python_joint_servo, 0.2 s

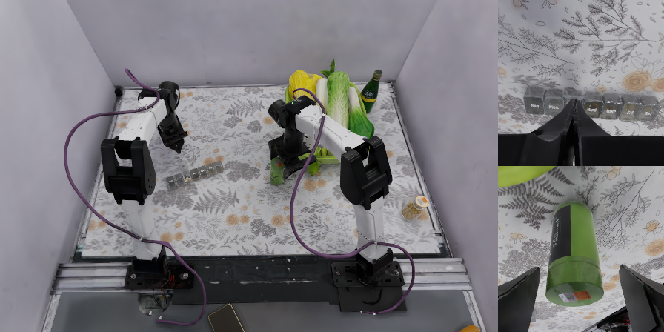R joints 31 119 103 -76 -1 97, 320 -67 90, -3 -2 -100, -91 -42 4, 76. L joints -5 117 100 -65 -6 -29, 397 276 87, 16 10 -98, 43 -90 -2, 0. Camera -188 20 950, 51 2 -86, -1 -100 -2
right.servo_j([0.542, 2.078, 1.802, -1.327, -0.012, 1.687])
right.gripper.move(0.076)
left.servo_j([-0.080, 2.046, 1.751, -1.127, -0.105, -0.502])
left.gripper.move(0.000)

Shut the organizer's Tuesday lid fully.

right.servo_j([0.537, 2.020, 1.829, -1.351, -0.015, 1.641])
